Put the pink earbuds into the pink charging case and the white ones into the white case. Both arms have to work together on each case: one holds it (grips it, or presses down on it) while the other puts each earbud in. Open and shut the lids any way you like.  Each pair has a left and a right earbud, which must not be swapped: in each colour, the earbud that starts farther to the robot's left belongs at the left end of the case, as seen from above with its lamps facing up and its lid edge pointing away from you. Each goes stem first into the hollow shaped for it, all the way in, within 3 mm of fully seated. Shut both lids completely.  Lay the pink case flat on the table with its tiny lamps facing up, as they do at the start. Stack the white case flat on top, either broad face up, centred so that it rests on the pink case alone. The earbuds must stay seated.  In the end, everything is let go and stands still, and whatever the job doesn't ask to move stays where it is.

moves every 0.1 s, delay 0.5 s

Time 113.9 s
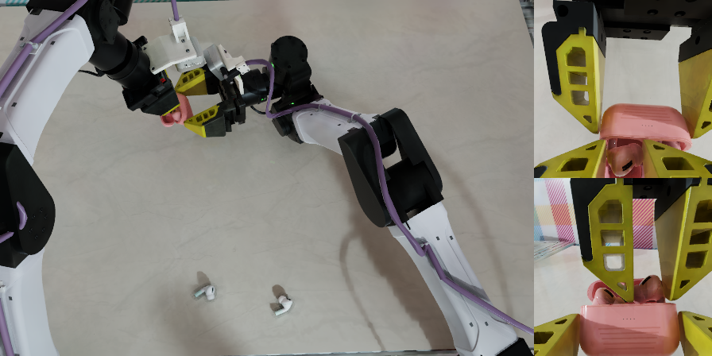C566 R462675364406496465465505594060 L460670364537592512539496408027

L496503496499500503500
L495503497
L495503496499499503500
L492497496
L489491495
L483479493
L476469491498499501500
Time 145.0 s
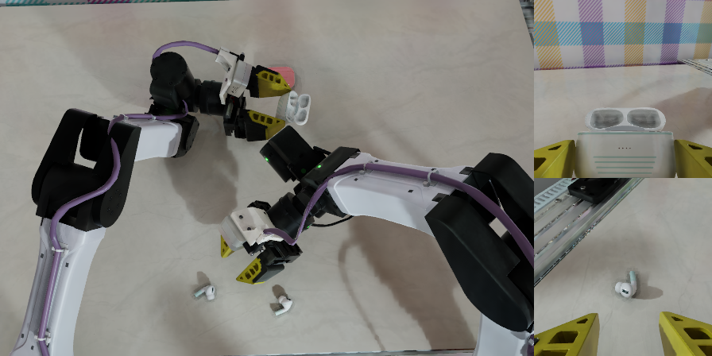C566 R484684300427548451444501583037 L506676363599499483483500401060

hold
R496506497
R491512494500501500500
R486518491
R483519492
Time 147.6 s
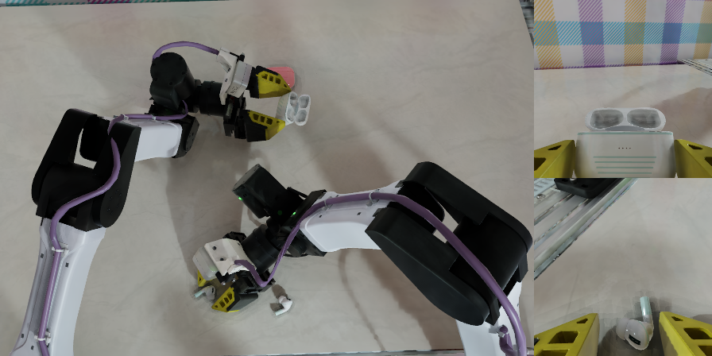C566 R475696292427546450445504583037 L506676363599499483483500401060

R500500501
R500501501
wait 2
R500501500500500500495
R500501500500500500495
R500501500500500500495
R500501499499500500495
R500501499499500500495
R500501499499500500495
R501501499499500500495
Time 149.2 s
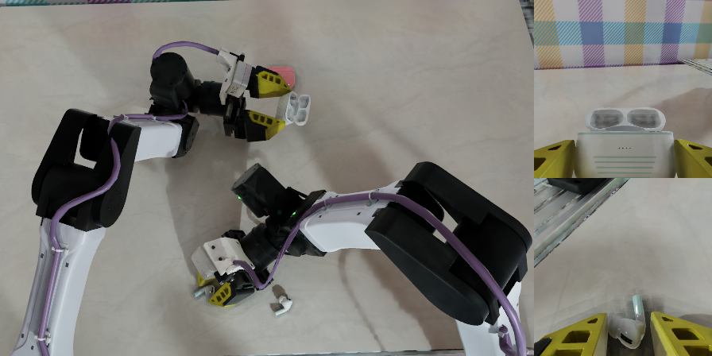C566 R474697293426547452446501584025 L506676363599499483483500401060

R501491498499500499508
R501481498
R507466507500503498500
R511450515501505496500
R517447528503509495500
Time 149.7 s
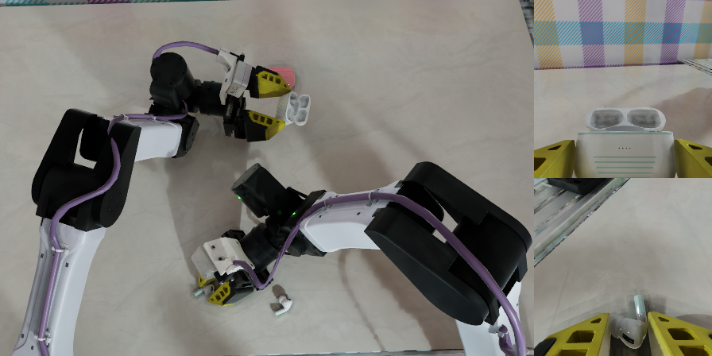C566 R474697293426547452446501584023 L506676363599499483483500401060

R520451539505511495500
R526462542506513494500
R521474529504509494500
R521475526505508494500
R522470530506509494500
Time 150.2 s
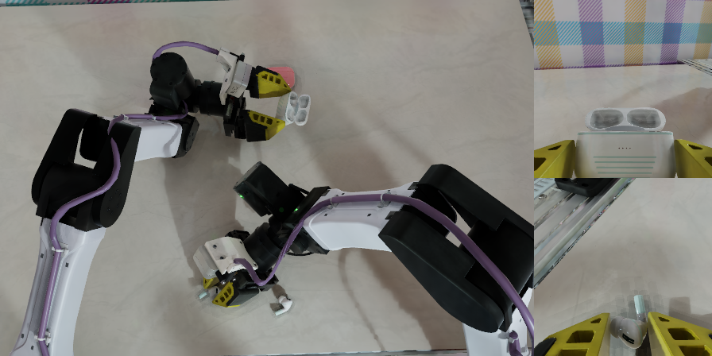C566 R477692293428550452448507585023 L506676363599499483483500401060

R527465536508510494500
R522466532508509496500
R524467529507508496500
R527469527506508494500
R532467531507510493500
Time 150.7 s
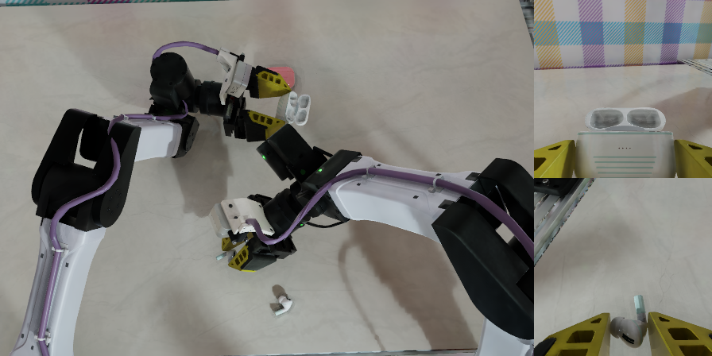C566 R484686306428558463461510592023 L506676363599499483483500401060

R526468527507508495500
R528467525507508494500
R529467525506508493500
R534466529506510492500
R529468524507508494500
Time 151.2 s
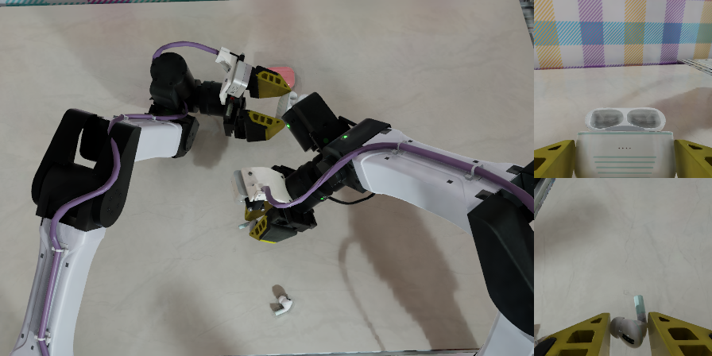C566 R494681319430567475476510596023 L506676363599499483483500401060

R529468524506507493500
R530467524505507492500
R533465530506509491500
R529473524504508493500
R527480523502508491500
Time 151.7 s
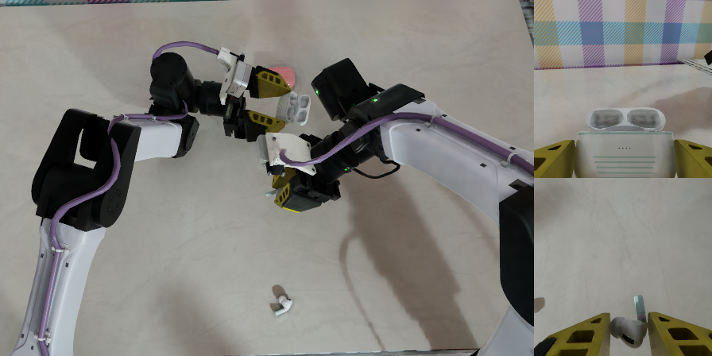C566 R503676328434573485488510599023 L506676363599499483483500401060

R525481526500508490500
R526480535500509489500
R524485527500508491500
R521487525498508491500
R517487527497508491500
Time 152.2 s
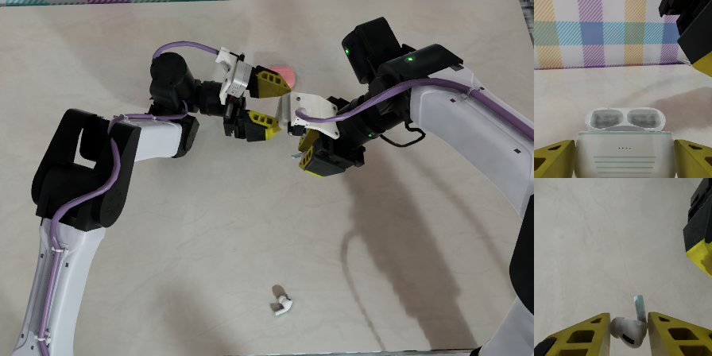C566 R513668340440580496501505600023 L506676363599499483483500401060

R515483538498510490500
R516487527498509492500
R511494522497508492500
R506499519496508493500
R503499520497507494500
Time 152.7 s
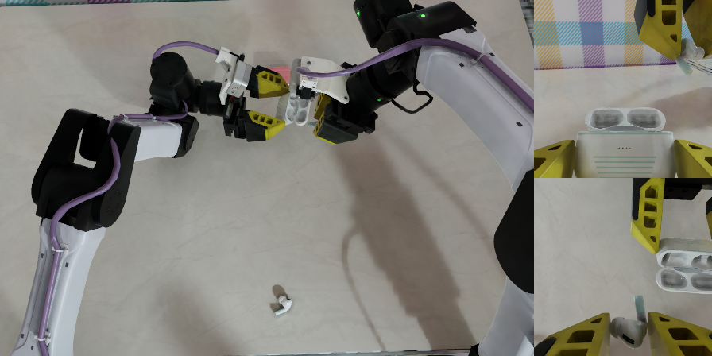C566 R517663354448585502509503600023 L506676363599499483483500401060

R501505511497505495500
R499507502497504496500
R496506500499502498500
R493505500
R493507501
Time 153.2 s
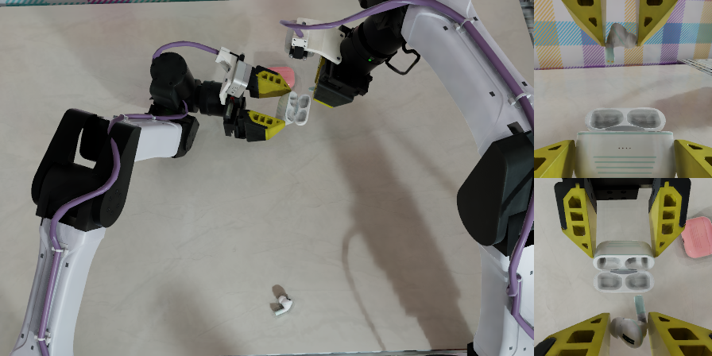C566 R518662366454589506517502599023 L506676363599499483483500401060

R496507502
R497506505
R496506505
R495507505
R494509505
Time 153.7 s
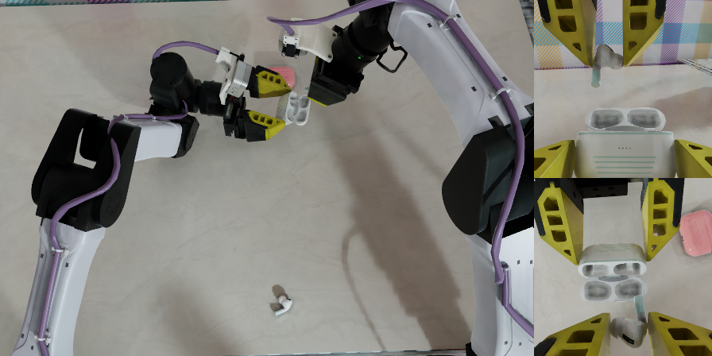C566 R516666367457590504520505598023 L506676363599499483483500401060

R496506505
R498504505
R499501504
R500500504
R500500503
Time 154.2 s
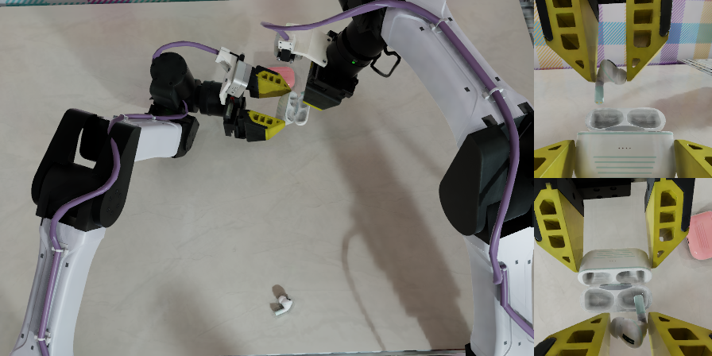C566 R515668367457590504520505598023 L506676363599499483483500401060

R500501503
R500500503
R500500502
hold
hold
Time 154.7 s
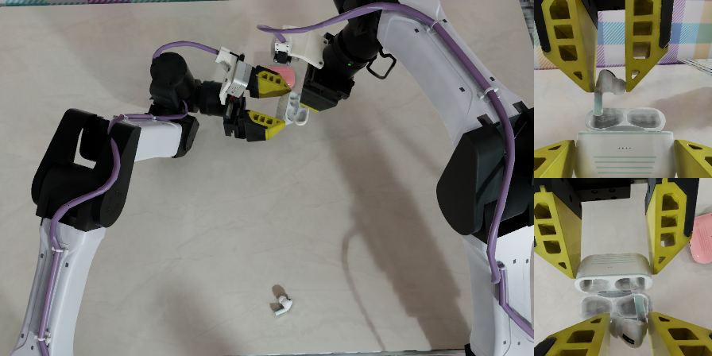C566 R514669367457590504520505598023 L506676363599499483483500401060

hold
hold
hold
R498501499
R497503499
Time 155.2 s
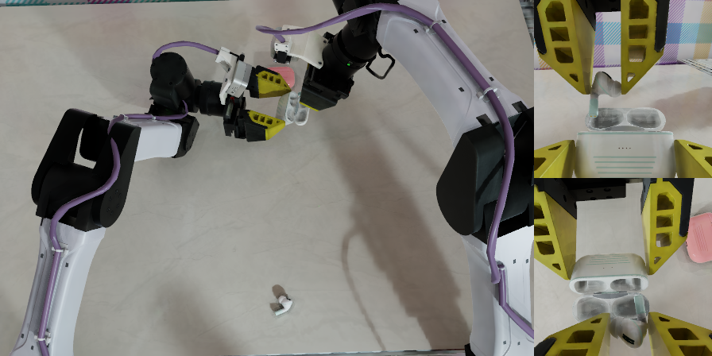C566 R514670368458590506521504598023 L506676363599499483483500401060

R495505499
R495505500
R495504501
R496504501
R497506501
R498505501
R499504501
R500503501
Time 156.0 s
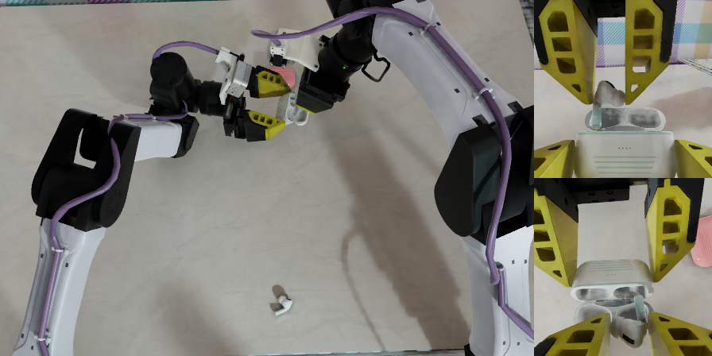C566 R512671368458590506520504598023 L506676363599499483483500401060

R500502501
R500503501
R500502501
hold
hold
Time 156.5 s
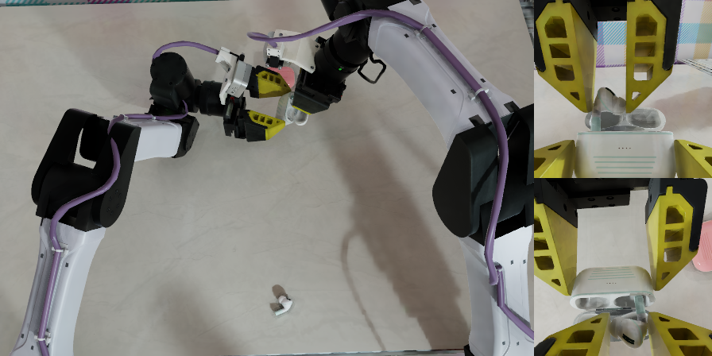C566 R511672368458590506521503598023 L506676363599499483483500401060

hold
hold
hold
hold
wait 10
R501501500
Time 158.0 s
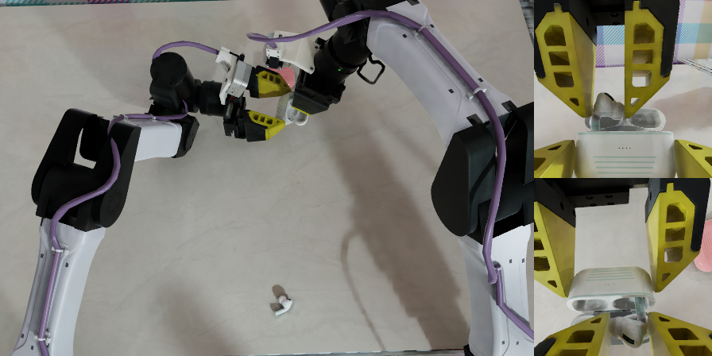C566 R511672368458590506521504598023 L506676363599499483483500401060

R501502502
R501504504
R501506506
R500507505
R499505504
R497503503
R494502503
R493499502
R493496501
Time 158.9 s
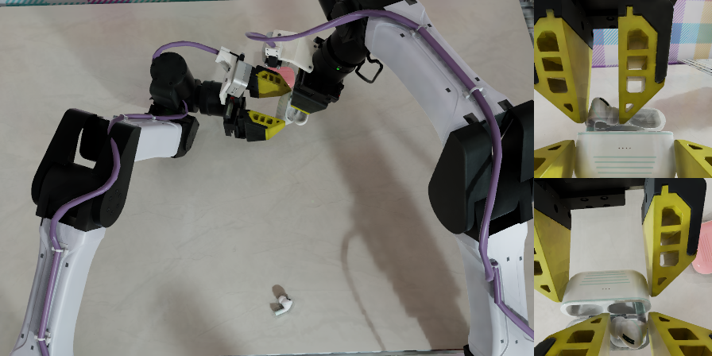C566 R511673369458590505521504598023 L506676363599499484484500401060

R494496500
R494495499
R495495499
R495496500
R496496500
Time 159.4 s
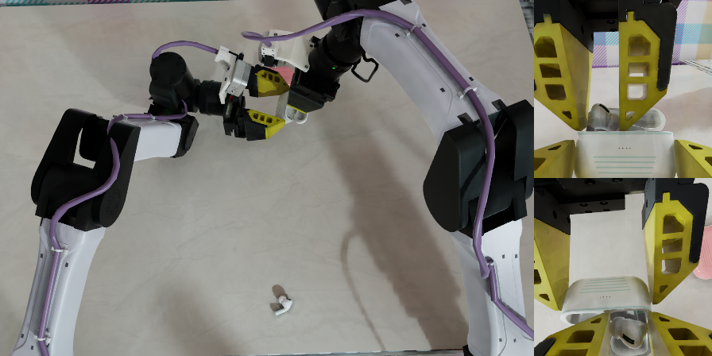C566 R509674370458591505521504598023 L506676364599499485485500401060

R496496500
R496496500
R496496500
R496497500
R496498500
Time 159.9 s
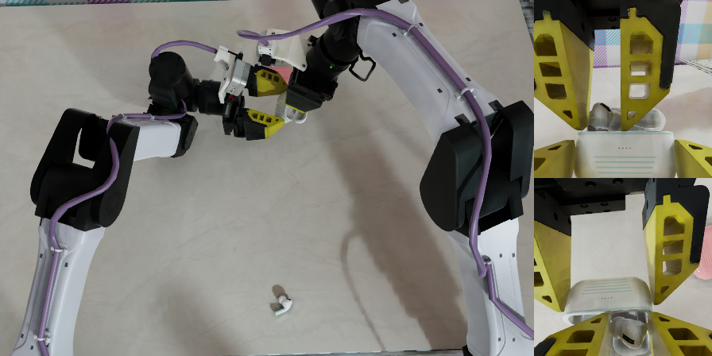C566 R509673369459591505521504598023 L506676364599499485485500401060

R496498500
R497498500
R497498501
R497498501
R497498501
R497498501
R497498501
R497498501
R497498501
R497498501
R498498501
R498498500
R498498500
R498498500
R498498500
R498498500
R498498500
R499499500
R500500501
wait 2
R500500500500500500514
R500500500500500500507
hold
R508504498498501497500 L500499502
R514506498497502495500 L498499504
R515506498497503495500 L496499506
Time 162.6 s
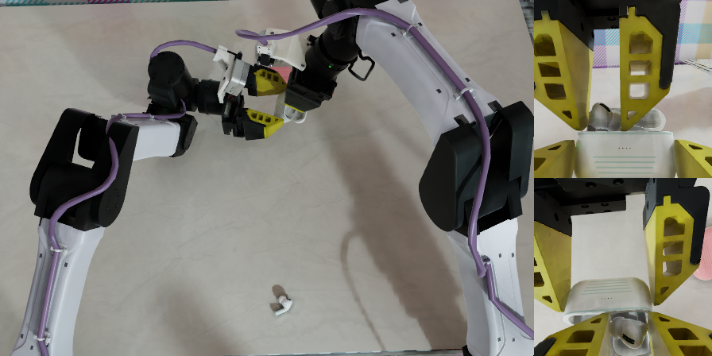C566 R508673369459591506521504598025 L506675364599499484484500401060

R514506498497503495500 L496499506
R512506497497502495500 L497499505
R511505498498502496500 L498499504
R515497497498502496500 L498499504
R517489497499501497500 L498499504
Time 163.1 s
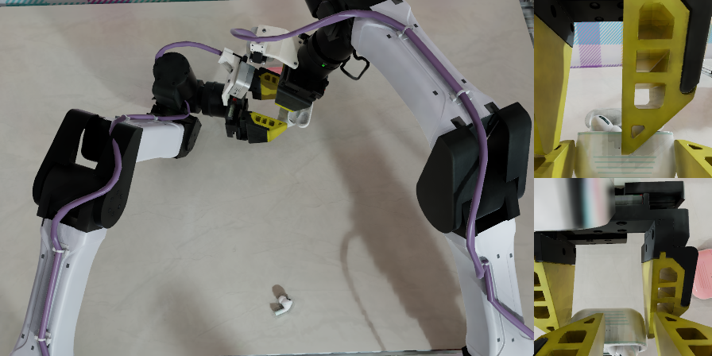C566 R504671370454589507519502598030 L507676362598499482482499402060

R523475495 L498499503
R528464493 L498499503
R522464489500498500500 L499499503
R514470483500495501500
R504474467499489504508
R499474456498484507508
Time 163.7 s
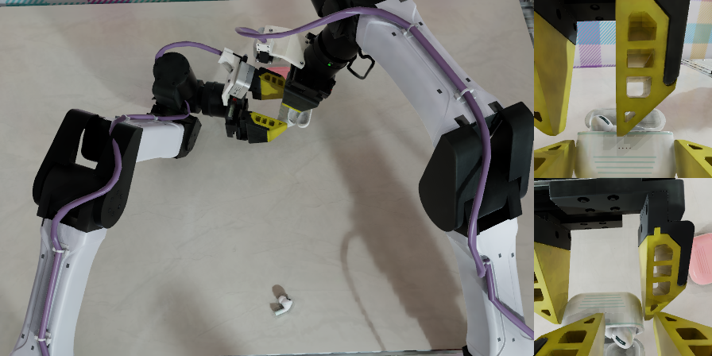C566 R508671370458590506521504598030 L507676362598499482482499402060

R496476458498484508505
R492479457498483510500
R491485453497481512500
R491489452496482511500
R490489452497481514500
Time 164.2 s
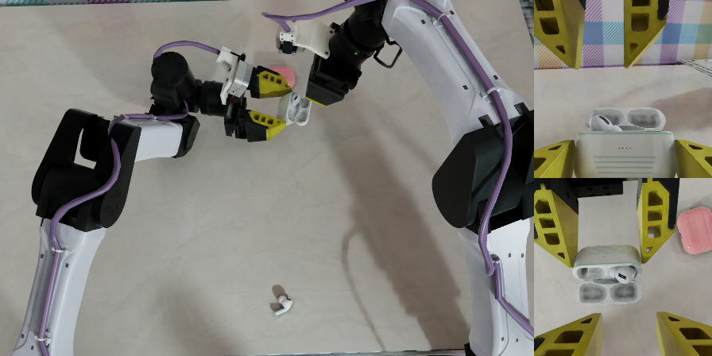C566 R517665367459591503519506598035 L507676363599499483483499401060

R489489450498481515500
R490491452498482515500
R489493453499482517500
R487496454500482518500
R486498454500483518500
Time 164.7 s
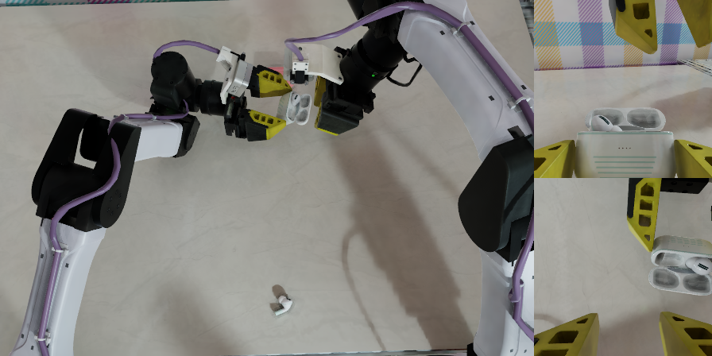C566 R518662352454588490500512599038 L507675363599499483483500401060

R485501456502484519500
R484503456502484521500
R484505456502484521500
R484508459502485522500
R484511460503486522500
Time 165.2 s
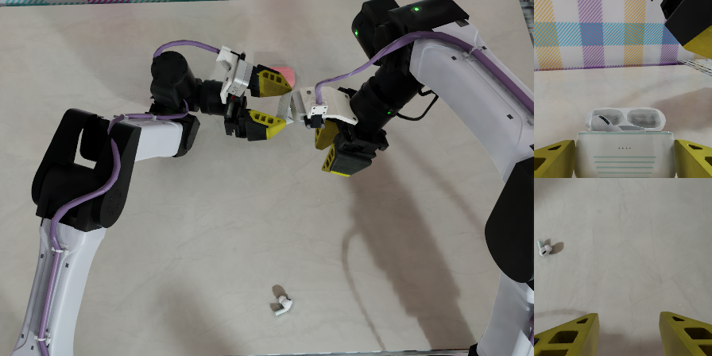C566 R519664334447581473480519596038 L507675363599499483483500401060

R484513459503487523500
R485505471503490519500
R485506474504492519500
R486506477504493519500
R488510473502493517500
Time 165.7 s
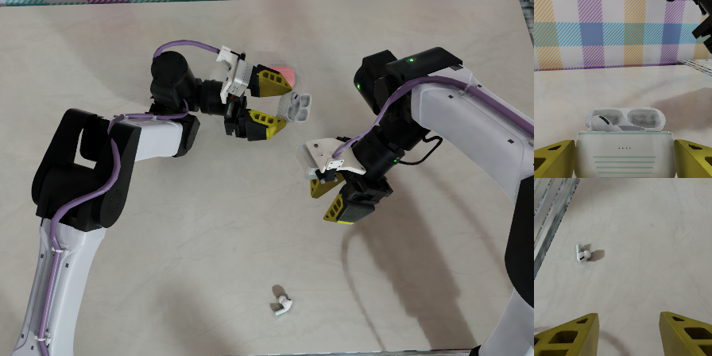C566 R518671318441570460462519590038 L507675363599499483483500401060

R488507476502494516500
R488505481502495515500
R490501485501496513500
R491500487501497512500
R492501486500497510500
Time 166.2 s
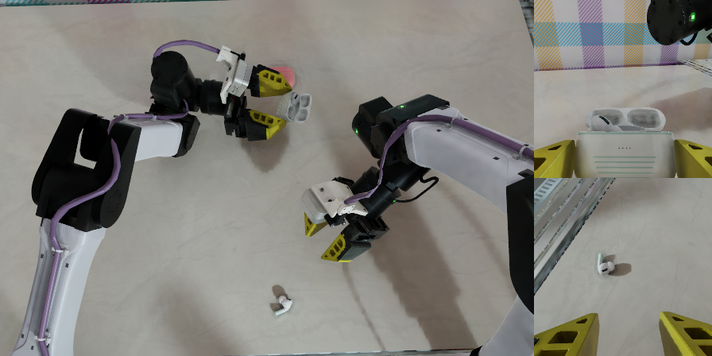C566 R516680305435559453449512585038 L507675363599499483483500401060

R493503484498497509500
R493502485498498509500
R493503485497498508500
R494504485497498508500
R494503486497498507500
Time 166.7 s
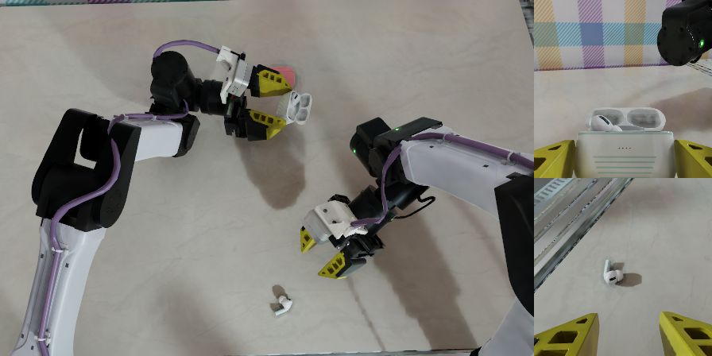C566 R515683302431554452445505583038 L507675363599499483483500401060

R494502488496498506500
R495501489496499505500
R495500489495499505500
R495499489495499505500
R496499489495499504500
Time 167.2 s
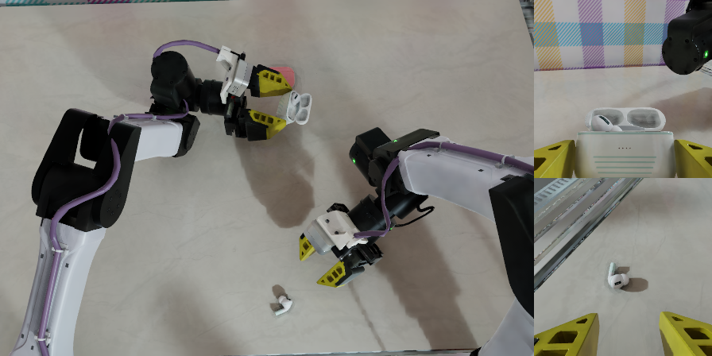C566 R514685299430552451443501582038 L507675363599499483483500401060

R497500490496499503500
R498499494497500502500
R499499497
hold
hold
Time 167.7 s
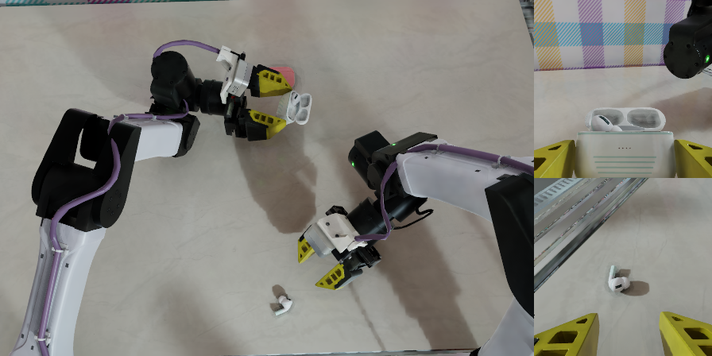C566 R513685298429549450442500582038 L507675363599499483483500401060

hold
hold
R496506496500502499500
R491511493500505499500
R486516490500507500500
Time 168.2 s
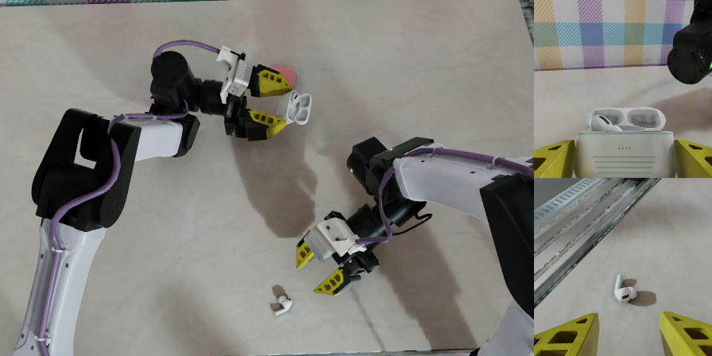C566 R513685296428546448442501582038 L507675363599499483483500401060

R482514496503508501500
R480508504505509502500
R482500510506508503500
R483498512506506504500
R485497512506505504500
R487498510505504503500
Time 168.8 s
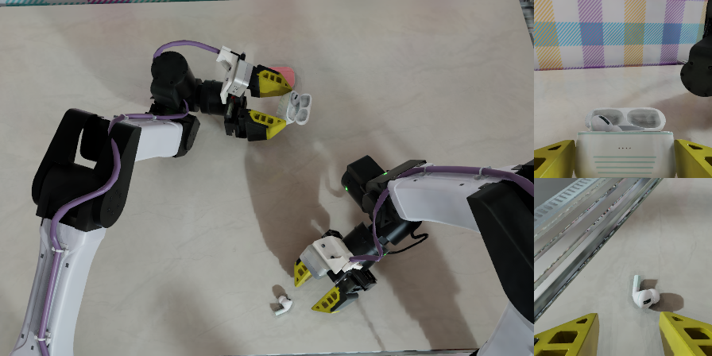C566 R512692289429546447444508583038 L507675363599499483483500401060

R488498507504503503500
R489498507504503502500
R490500506503502502500
R491501506503502502500
R492501506502502501500
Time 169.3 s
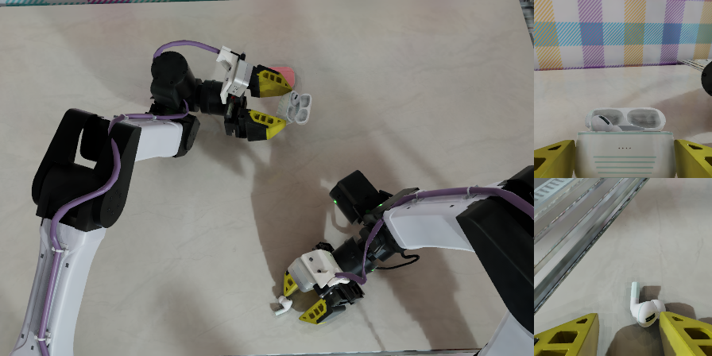C566 R508696288426547452448505585038 L507675363599499483483500401060

R495501505
R496501505
R497501505
R498501504
R498501504
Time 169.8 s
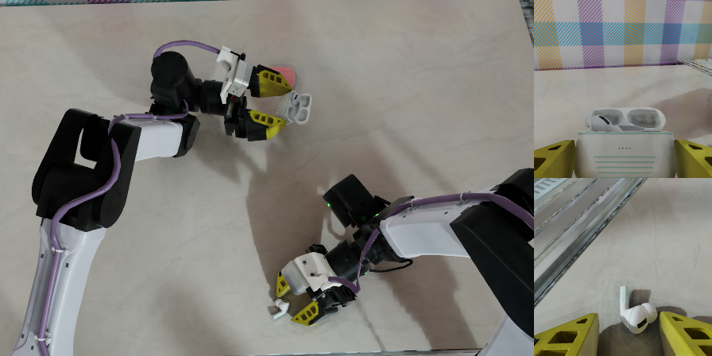C566 R505696288425547453448502586038 L507675363599499483483500401060

R499501504
R499501504
R499501503
R500501502
R500501502
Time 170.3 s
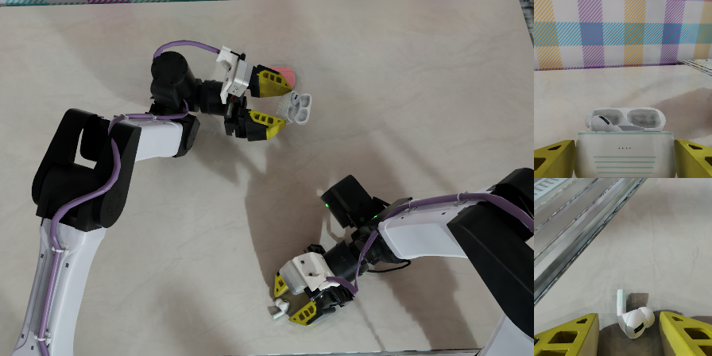C566 R505697288424546454449502586038 L507675363599499483483500401060

hold
hold
R499501500501498500500
R498500500502495500500
R496500499502493500500
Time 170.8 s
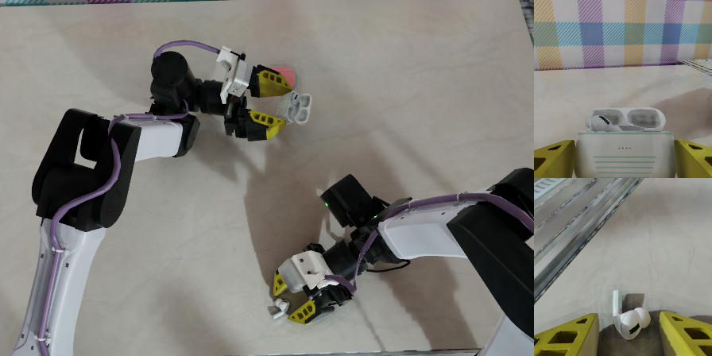C566 R504697289424546454450503586038 L507675363599499483483500401060

R495499499502491499500
R498499498501493499500
R501499498500496499500
R502499498
R502499498
R502499498
R501499498
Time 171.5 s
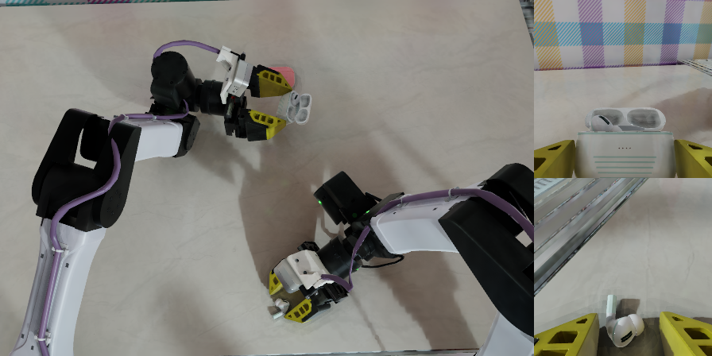C566 R502697289426547452445500584038 L507675363599499483483500401060

hold
hold
hold
hold
hold
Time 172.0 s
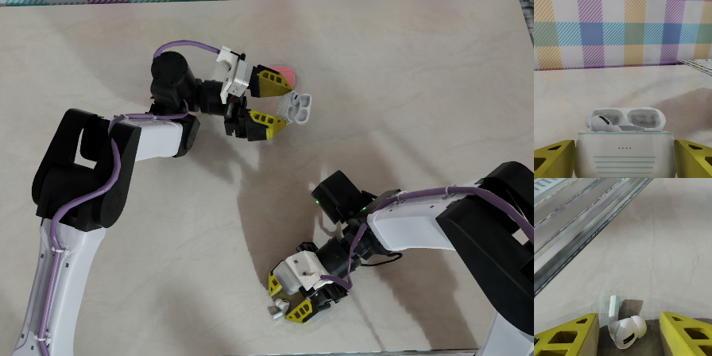C566 R503697289427547450443500582038 L507675363599499483483500401060

hold
R499500501
hold
R499500501500500500495
R499500500500500500495
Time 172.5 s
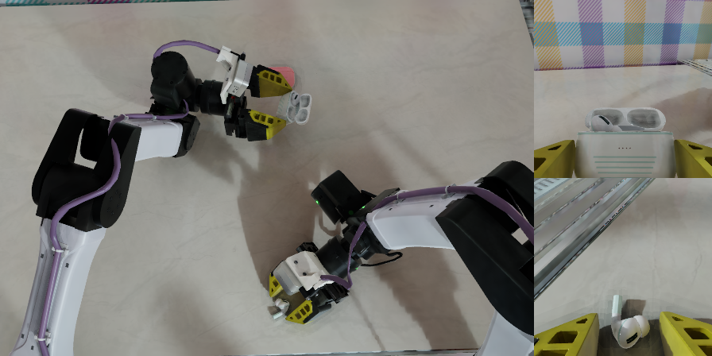C566 R503697288428547449443501582038 L507675363599499483483500401060

R500500500500500500495
R500500500500500500495
R500500500500500500495
R500500500500500500495
R500500500500500500495
R500500500500500500495
R500500500500500500495
R500500500500500500495
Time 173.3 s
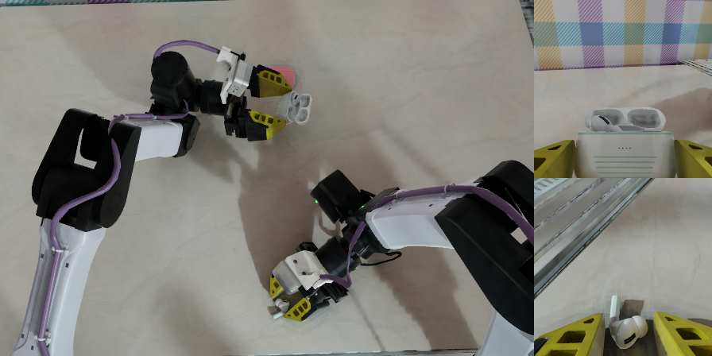C566 R503697289428547449443501582029 L507675363599499483483500401060

R500500500500500500495
R500500500500500500495
R500490500500500500508
R500481500
R502465509501502498500
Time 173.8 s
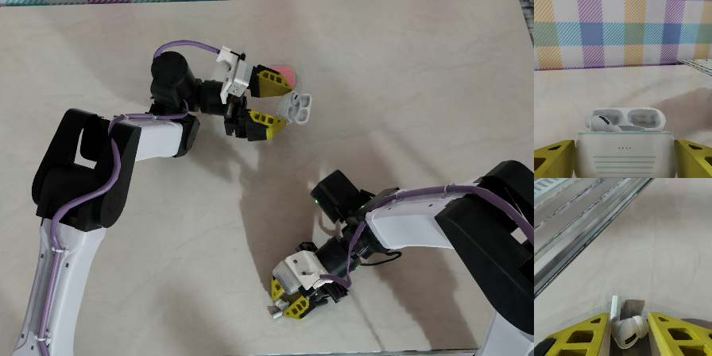C566 R503697289428547449443501582023 L507675363599499483483500401060

R504451519503504496500
R508452531504507493500
R514463536503509490500
R520477536501511487500
R518487522500508489500
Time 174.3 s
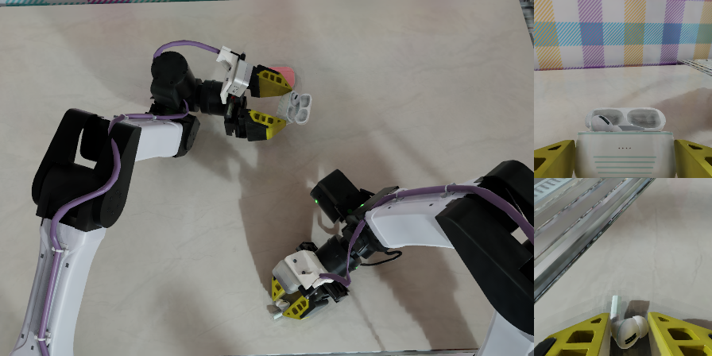C566 R503695289429548449443504582023 L507675363599499483483500401060

R517487523501508489500
R517485527501509488500
R517480538503512487500
R515485530502510490500
R516489527500511489500
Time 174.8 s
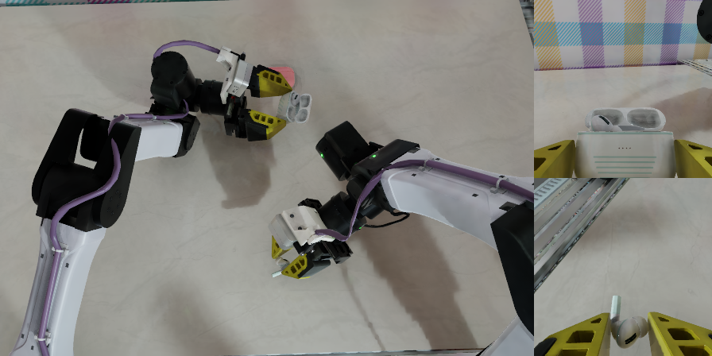C566 R504681303428556459452502588023 L507675363599499483483500401060

R517490529499512487500
R518487538500514486500
R515491529499512489500
R517493527498512489500
R518493529497513488500
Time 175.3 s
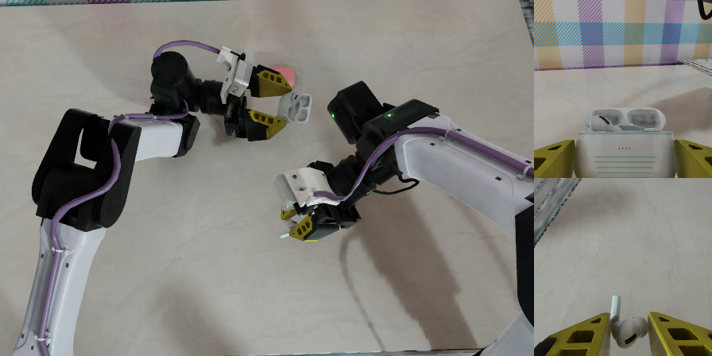C566 R507675315431566469460502592023 L507675363599499483483500401060

R518489539499515487500
R519486543501517487500
R521487541500518486500
R521488539499518486500
R522489540499518487500
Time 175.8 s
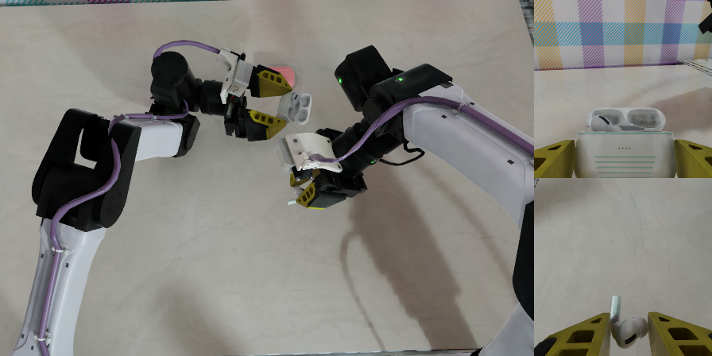C566 R510670328436574479472503596023 L507675363599499483483500401060

R523489540499518487500
R523490539500518487500
R518496536500518488500
R514502533499517488500
R511506523498513491500
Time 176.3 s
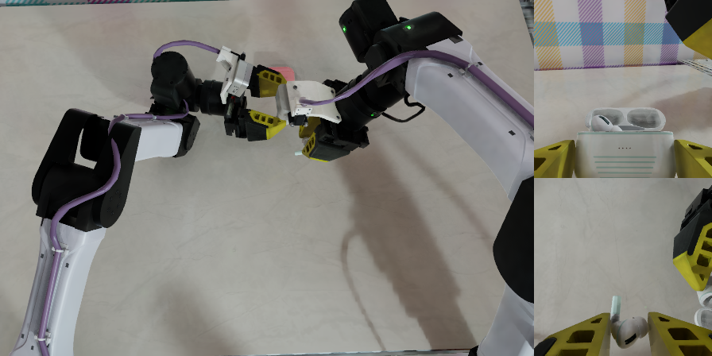C566 R512663344443582493488500599023 L507675363599499483483500401060

R505512515498509493500
R501515507499506496500
R498514507500505497500
R496514507501504498500
R495516506500503498500
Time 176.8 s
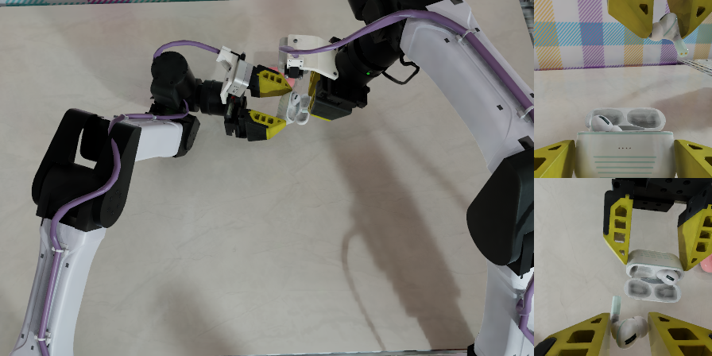C566 R515660359453588504505498600023 L507675363599499483483500401060

R496516507501503499500
R497515509502503499500
R496514509502503499500
R495513510503502499500
R494514509502502499500
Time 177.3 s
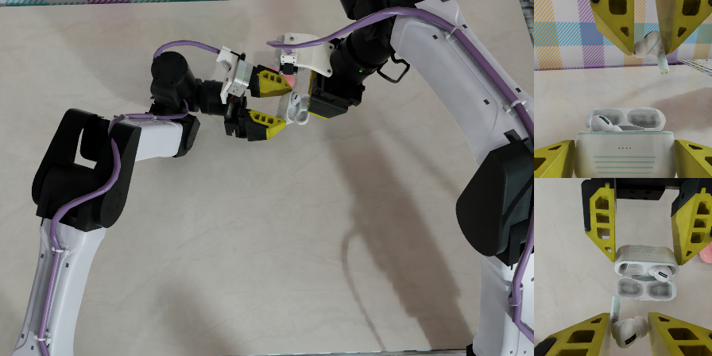C566 R515663360457590504510500599023 L507675363599499483483500401060

R496513509502502499500
R499511508502502499500
R500509508502502499500
R501508507502502499500
R501508507502502499500
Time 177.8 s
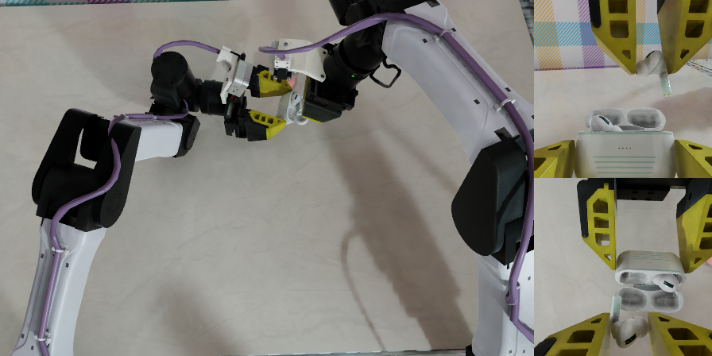C566 R513666360458591504511501599023 L507675363599499483483500401060

R501508507502502499500
R501506506502502499500
R500504505
R500502503
hold
